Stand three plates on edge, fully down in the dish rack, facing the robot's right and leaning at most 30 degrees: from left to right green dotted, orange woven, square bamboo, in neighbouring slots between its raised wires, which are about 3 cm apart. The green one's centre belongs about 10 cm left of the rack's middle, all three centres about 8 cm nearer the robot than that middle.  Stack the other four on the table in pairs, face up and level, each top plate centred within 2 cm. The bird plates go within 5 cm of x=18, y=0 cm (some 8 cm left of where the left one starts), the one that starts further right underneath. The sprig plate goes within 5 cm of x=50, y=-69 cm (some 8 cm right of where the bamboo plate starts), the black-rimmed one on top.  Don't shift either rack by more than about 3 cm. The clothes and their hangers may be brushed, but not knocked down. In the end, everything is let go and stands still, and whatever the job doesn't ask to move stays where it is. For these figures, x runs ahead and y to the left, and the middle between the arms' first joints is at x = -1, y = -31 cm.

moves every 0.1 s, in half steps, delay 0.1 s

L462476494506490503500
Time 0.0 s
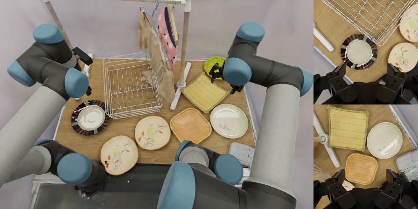C561 R571672363500600498575499434085 L418672364500600497574498433085

L391430475519468510500
L363412461525460511500
L409442469518472508500
L472484488505492501500
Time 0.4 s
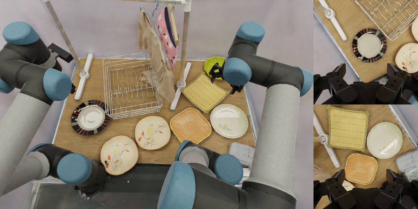C561 R571672363500600498575499434085 L402661360495600507584508447085

hold
hold
hold
hold
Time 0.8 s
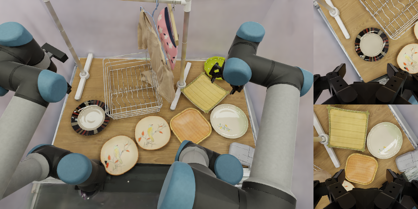C561 R571672363500600498575499434085 L400660359495600509585509448085

hold
R503502505
R507510521503506501500
R517520541505512501500
R525532564510518501500
R534544580513522502500
R539556593514528504500
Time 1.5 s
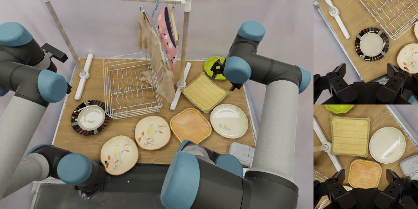C561 R575677374500600504568503427085 L400660359495600509585509448085

R544566602516532504500
R548576608516534504500
R551584609519536505500
R551590607518536508500
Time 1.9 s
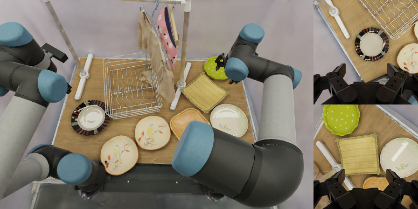C561 R583687391500599514554512417085 L400660359495600508585509448085

R550594600519538510500
R549596594520536511500
R546596584520536511500
R542596573520534511500
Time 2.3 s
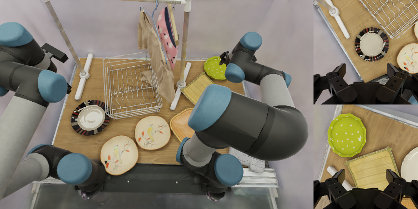C561 R593705412499596529530528409085 L400660359495600508585509448085

R537592562518534511500
R530586549516530512500
R525576541513526511500
R520566530513522511500
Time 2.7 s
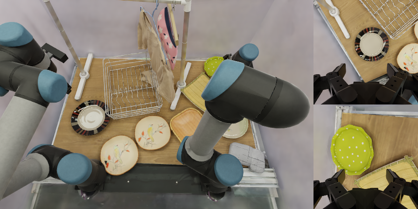C561 R599718421500592539512539409085 L400660359495600508585509448085

R515554522509518508500
R510542513508514507500
R506528506503508505500
R502516499
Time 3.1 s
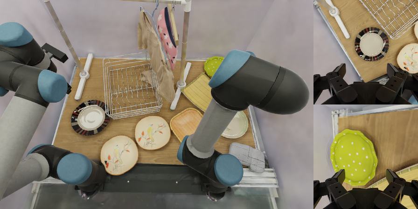C561 R602726426501589545501545411085 L400660359495600508585509448085

R498508497
R498506497
R499506498
R499506498
R499504498
